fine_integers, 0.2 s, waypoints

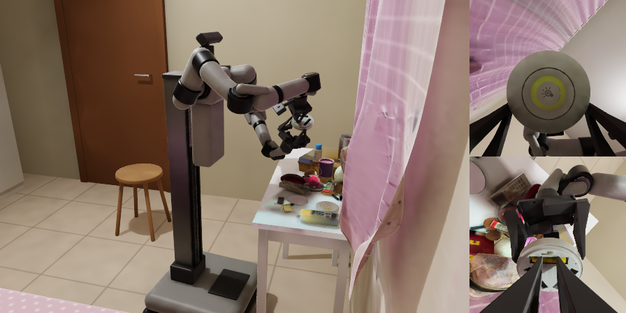R 404 75 320, -13 45 -88, -64 64 42, 17. L 403 89 292, 40 -17 90, -72 56 42, 88. Base. Camera 730 -1480 728, -34 88 -34, 93 36 0
40368,7505,31979,-10845,28076,7516,1668,40348,8930,29239,3507,2977,9201,8753,0,0,0

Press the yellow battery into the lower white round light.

40346,7627,31698,-10854,28120,7556,1867,40366,8843,29472,3514,2920,9169,7003,0,0,0
